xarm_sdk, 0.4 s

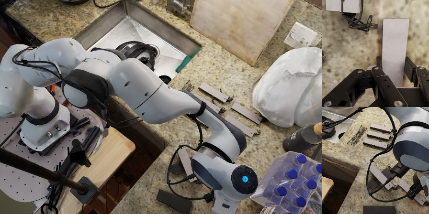R 740 139 165, 0 1 -100, 48 88 1, 34. Camera 627 -63 1157, -24 33 -91, 81 59 0
arm.set_servo_cartesian([740.1, 138.9, 165.0, 179.6, -0.2, 151.2])
arm.set_gripper_position(362)

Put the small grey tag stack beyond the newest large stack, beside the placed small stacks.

arm.set_servo_cartesian([739.2, 139.0, 212.7, 180.2, -0.3, 151.1])
arm.set_gripper_position(3)
